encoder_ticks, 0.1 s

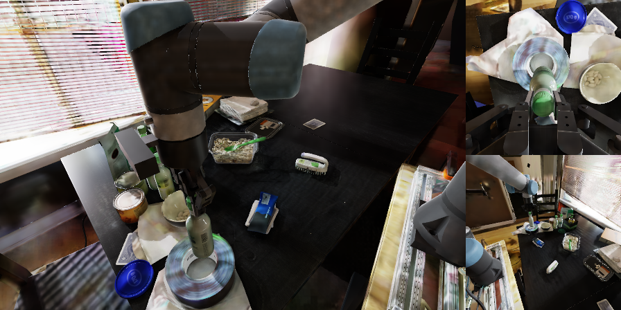R joints -157 -79 110 -121 -90 -51, 425 324 227, -1 0 -100, 96 -28 -1, 23. Camera 191 499 542, 50 -63 -60, -80 -60 -4
258,1154,3303,666,1026,1470,23

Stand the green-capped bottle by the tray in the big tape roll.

284,1170,3281,672,1020,1479,0
